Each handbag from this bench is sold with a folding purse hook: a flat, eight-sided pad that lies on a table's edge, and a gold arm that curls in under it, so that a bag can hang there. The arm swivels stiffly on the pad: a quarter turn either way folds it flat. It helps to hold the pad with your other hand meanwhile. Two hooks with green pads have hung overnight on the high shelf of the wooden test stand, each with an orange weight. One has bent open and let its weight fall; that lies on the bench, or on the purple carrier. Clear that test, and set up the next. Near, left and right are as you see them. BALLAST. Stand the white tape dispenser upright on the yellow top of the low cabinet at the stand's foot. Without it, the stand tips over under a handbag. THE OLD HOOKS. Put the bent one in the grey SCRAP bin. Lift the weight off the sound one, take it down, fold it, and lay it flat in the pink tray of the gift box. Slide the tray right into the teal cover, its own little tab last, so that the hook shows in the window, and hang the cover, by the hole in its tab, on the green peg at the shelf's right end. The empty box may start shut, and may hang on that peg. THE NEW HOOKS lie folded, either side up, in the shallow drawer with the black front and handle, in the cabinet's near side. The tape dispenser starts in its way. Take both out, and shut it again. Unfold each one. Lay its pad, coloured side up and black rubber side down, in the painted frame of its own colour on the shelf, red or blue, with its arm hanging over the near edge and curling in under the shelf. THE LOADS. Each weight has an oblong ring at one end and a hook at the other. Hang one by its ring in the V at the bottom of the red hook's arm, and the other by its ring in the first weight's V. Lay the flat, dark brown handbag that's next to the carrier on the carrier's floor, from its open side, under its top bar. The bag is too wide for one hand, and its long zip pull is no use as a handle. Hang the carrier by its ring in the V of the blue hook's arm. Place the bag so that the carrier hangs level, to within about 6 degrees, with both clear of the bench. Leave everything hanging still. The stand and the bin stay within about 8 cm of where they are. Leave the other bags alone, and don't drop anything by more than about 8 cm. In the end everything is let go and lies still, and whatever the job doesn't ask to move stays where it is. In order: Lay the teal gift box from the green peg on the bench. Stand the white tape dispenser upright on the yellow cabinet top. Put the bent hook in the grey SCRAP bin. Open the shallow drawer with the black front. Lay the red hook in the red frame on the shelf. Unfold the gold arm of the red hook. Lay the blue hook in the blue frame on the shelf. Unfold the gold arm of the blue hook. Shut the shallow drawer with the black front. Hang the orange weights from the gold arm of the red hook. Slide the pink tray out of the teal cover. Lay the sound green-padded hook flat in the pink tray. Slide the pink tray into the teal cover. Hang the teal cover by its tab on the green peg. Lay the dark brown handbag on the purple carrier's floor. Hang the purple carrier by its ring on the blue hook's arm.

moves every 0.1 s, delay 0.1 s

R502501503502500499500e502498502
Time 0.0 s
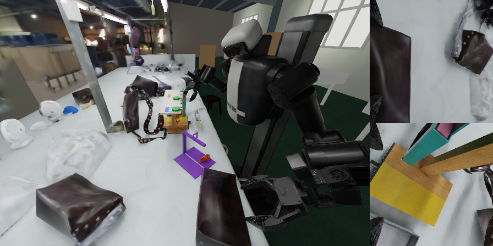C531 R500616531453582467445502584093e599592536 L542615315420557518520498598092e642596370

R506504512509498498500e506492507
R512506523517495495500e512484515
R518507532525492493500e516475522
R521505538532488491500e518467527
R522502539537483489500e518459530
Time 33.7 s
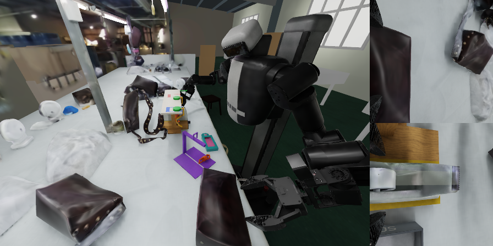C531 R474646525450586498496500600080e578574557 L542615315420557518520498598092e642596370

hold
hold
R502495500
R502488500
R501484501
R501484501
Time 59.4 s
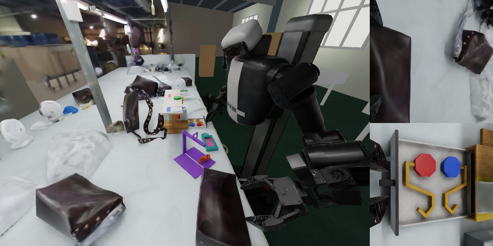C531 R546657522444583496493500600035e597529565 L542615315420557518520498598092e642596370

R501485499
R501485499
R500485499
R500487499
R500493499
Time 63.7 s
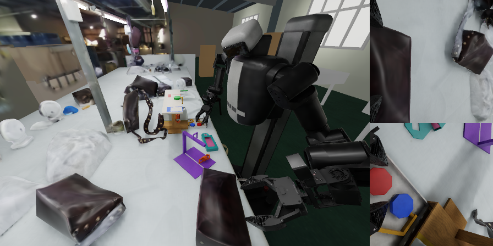C531 R527661511450565443424500565052e579540568 L542615315420557518520498598092e645593368

R505511501
R505509502 Le511490494
R505509505502500498500 Le513488493
R505508506502500498460 L502501500500500499460
R505508506502500498460 L500500500500500500460
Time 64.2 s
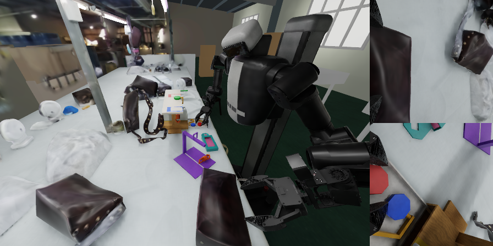C531 R527661509451564441424500565046e576541568 L542615315420557518520498598088e647592367

R505508508503500498460 L499499500500500500460
R509510508503500497469 L499499500500500500460
R500500500500500500481 L500500500500500500471
R500500500500500500495 L500500500500500500481
R502501502 L500500500500500500492
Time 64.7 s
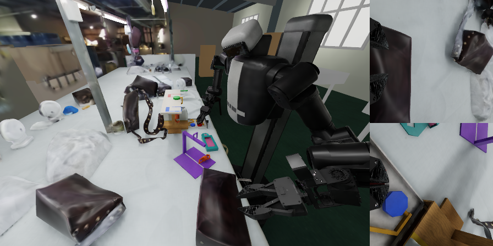C531 R525660509449563442424500566000e576541568 L542615315420557518520498598029e648591367

R502501502
hold
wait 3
R502498501504500497500
R503495501507500494500
R503492502508500492500
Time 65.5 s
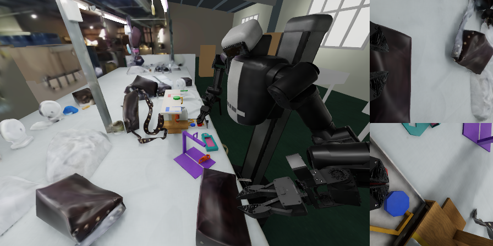C531 R527660510452569446425499566000e580538568 L542615315420557518520498598027e648591367

R500489500507500493500
R497490499507500494540
R499493499507500494540
R500495499506500494540
R500496499505500495524
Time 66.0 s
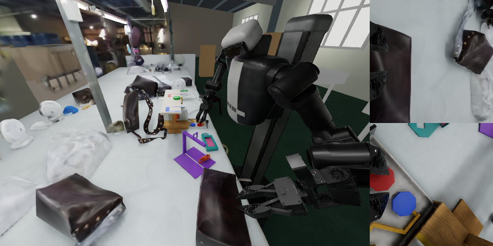C531 R528658512463583457425500566040e588531567 L542615315420557518520498598027e648591367

R500497499505499495511
R501497499506499495505
R500496499506500495500
R500496499506500494500
R500497499506500494500
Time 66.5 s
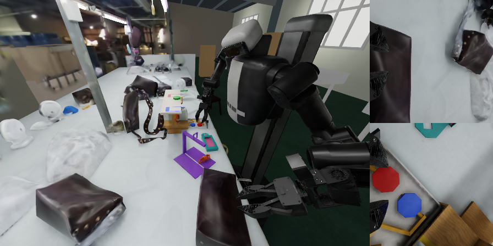C531 R530658513472590467425501566048e587529567 L542615315420557518520498598027e648591367

R498497498506499495500
R498497498506499495500
R498497498506499495500
R497497496503499498500
R495497496
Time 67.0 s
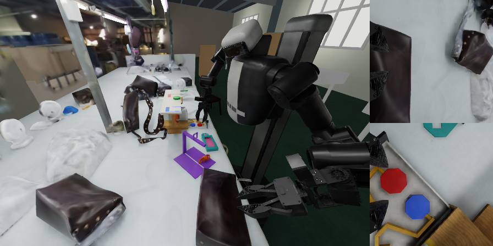C531 R531657513481595477424500565048e583530568 L542615315420557518520498598027e648591367

R498499498
R498499499
R498499499
R498499499
R498499499
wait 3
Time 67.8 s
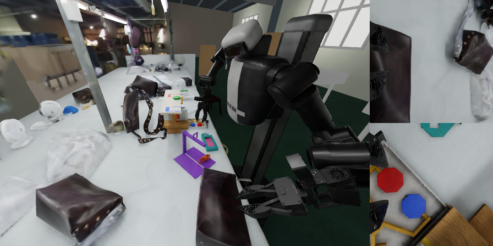C531 R529657513480595476423500564048e581531568 L542615315420557518520498598027e648591367

hold
R500504495500496501500
R500508490500492501500
R503507493500494500500
R503506499
R503507501
R502510501
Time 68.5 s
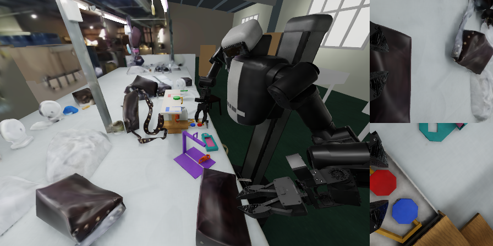C531 R529659510480595475419499559048e578532568 L542615315420557518520498598027e648591367

R502511501
R503510501
R503509501
R503506501
R503504501
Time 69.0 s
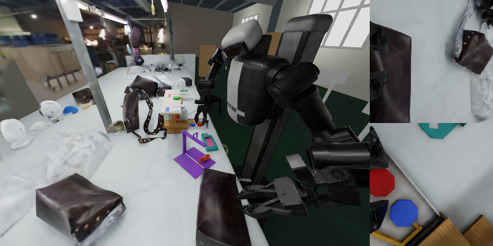C531 R529663510480595475419499559048e575534568 L542615315420557518520498598027e648591367

R503503501
R502503501
R502502502501500499460
R502502501501500499460
R502501501500500500460
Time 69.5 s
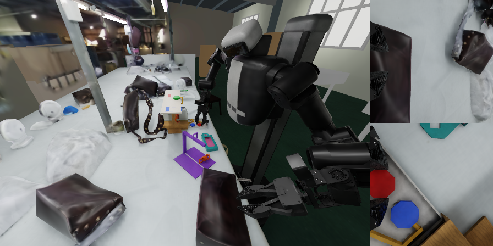C531 R529663510481595475419499559042e575534568 L542615315420557518520498598027e648591367

R501501501500500500460
R502501501500501499460
R502495502
R501489501
R498484499
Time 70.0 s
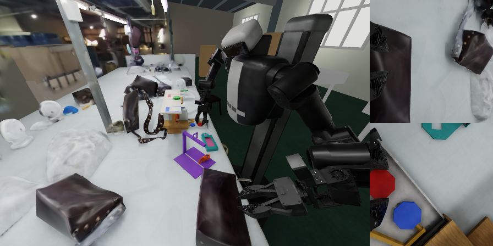C531 R531662511482595476420500560042e576533568 L542615315420557518520498598027e648591367

R497483498
R497483499
R497483499
R497483499
R497485499
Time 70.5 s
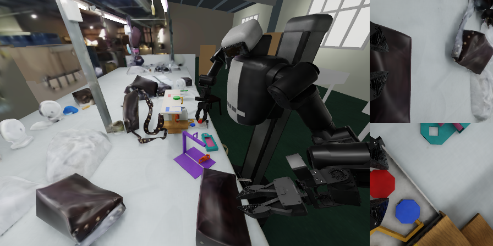C531 R530654510482595475420500560042e582531568 L542615315420557518520498598027e648591367

R497491499
R498496498
hold
hold
hold
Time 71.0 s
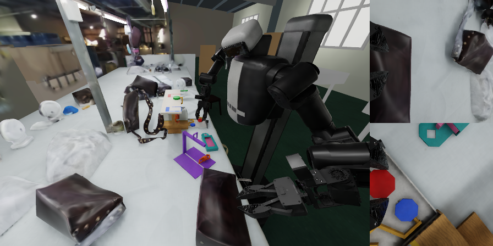C531 R530652510481595475420500560042e581530568 L542615315420557518520498598027e648591367

hold
R495496489498498500490e495501501
R486487460490492499490e481506502
R478471421480484498490e463511502
R477450391473478498490e448515499
R488429375469472497490e439518494
R506411373466468496490e436519488
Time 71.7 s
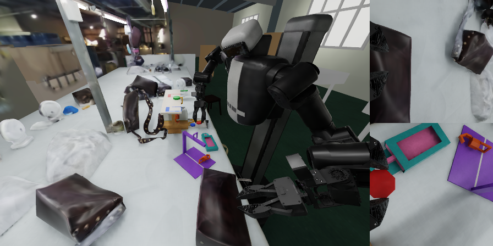C531 R525633469501580440407523529042e565535566 L542615315420557518520498598027e648591367

R524401386467467495490e439518483
R535404411471469495490e446516480
R534418439477474497490e458512481
R523447467486483499490e474507487
R508478487494493500490e489503494
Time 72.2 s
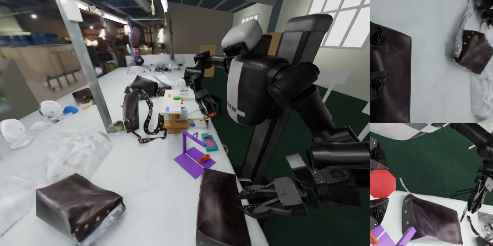C531 R542591429542545421410532471042e543541559 L542615315420557518520498598027e648591367

R501496497
hold
hold
hold
R500498497499498500490e496502497
R501492492497493497490e484507490
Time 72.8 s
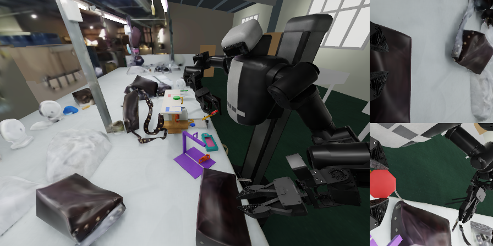C531 R542590428544544421411532468042e538544556 L542615315420557518520498598027e648591367

R503483484494486494490e469514478
R503474477491481492490e458520466
R504466473489478490490e454523456
R505460472488476489490e455524448
R506457475487476489490e461523445
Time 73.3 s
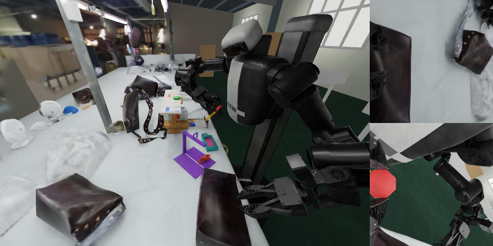C531 R546574417578520440438537431042e521552538 L542615315420557518520498598027e648591367

R505459479488479490490e470520448
R503466484491484492490e479515457
R501478490494490495490e488509472
R500491495497496498490e496504488
R499499498
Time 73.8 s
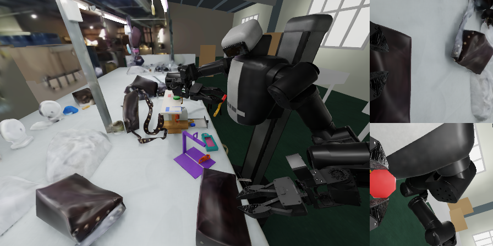C531 R548562412590506456457533416042e512558522 L542615315420557518520498598027e648591366

hold
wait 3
L493496506500503502500e497501497
L474487523501511506500e491504488
L453473547501522511500e480508475
L441459571501533516500e470509465
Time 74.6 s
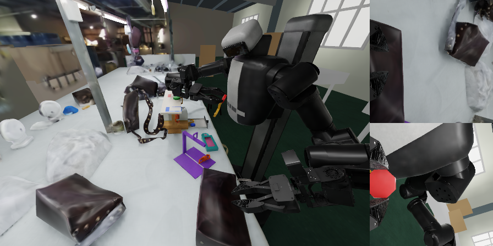C531 R548562412590506456457533416042e512558521 L533610324419551530534499594027e643592360

L442448590500541519500e462508457
L456444602499545519500e456503451
L477444607498549518500e452496449
L500450602497550517500e450489449
L520460588495548514500e451482452
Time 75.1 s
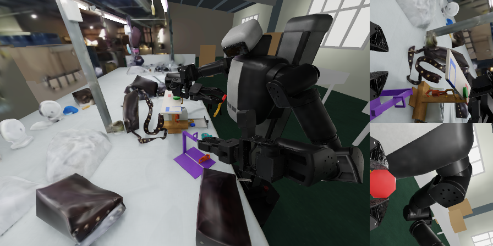C531 R548562412590506456457533416042e512558521 L515582373454530584589522541027e625591339

L534472570494544511500e455476456
L540482551494540508500e461471461
L539491533494534504500e467470468
L534495520494526502500e475472475
L526498510496518502500e484478482
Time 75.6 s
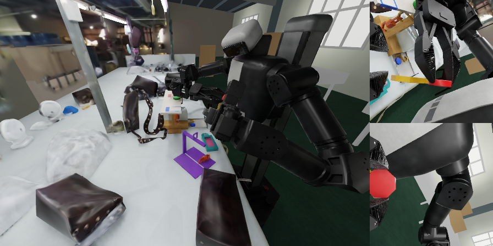C531 R548562412590506456457533416042e512558521 L534573398512536592590535475027e607580320

L516500504497511501500e491486490
L506501501499505500500e495494496
hold
hold
hold
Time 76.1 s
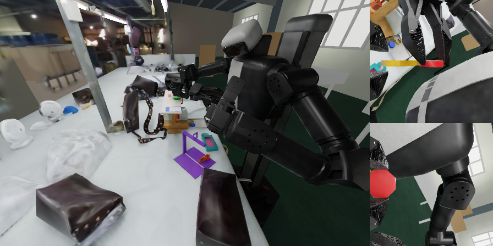C531 R548562412590506456457533416042e512558521 L537573398518538591588535468027e604576317

hold
L502502506500499500500
L504504511
L505506513501498501500
L504507513e509496498
L503505510501499501500e507494497
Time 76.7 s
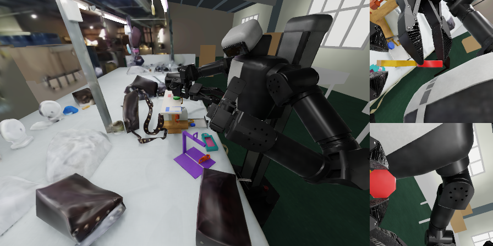C531 R548562412590506456457533416042e512558521 L538575403515537592588537471027e606576317

L504505508
L504505508
L503504508
L502503506
L501502504
